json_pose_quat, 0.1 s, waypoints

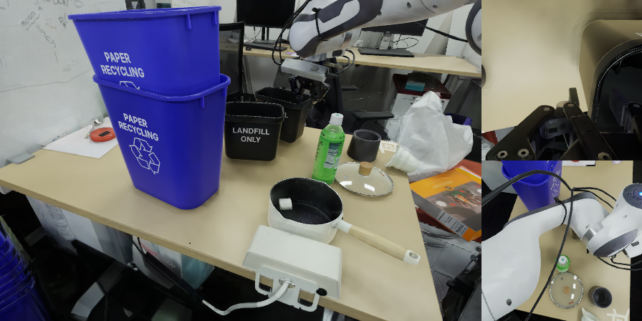R 791 -222 148, 12 -17 -98, 96 28 6, 39. Camera 258 506 468, 65 -54 -54, -63 -78 2
{"arm": {"position": [0.791, -0.222, 0.148], "rotation": [0.099, 0.597, 0.795, -0.034], "gripper": 0.039}}

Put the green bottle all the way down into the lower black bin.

{"arm": {"position": [0.783, -0.221, 0.164], "rotation": [0.097, 0.600, 0.793, -0.036], "gripper": 0.038}}
